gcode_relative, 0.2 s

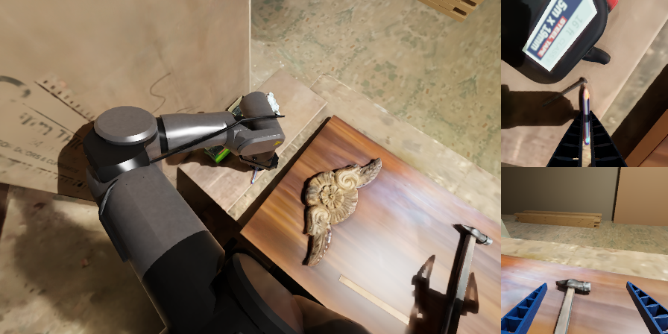R 432 -322 168, 92 24 -30, 25 -97 0, 101. L 263 374 25, -4 -2 -100, 37 -93 0, 7. Camera 86 258 726, 23 18 -96, 64 -77 0

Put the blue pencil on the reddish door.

T2 G91 G1 X0.1 Y-1.0 Z18.9 A0.0 B-0.1 C-0.3 S0.0
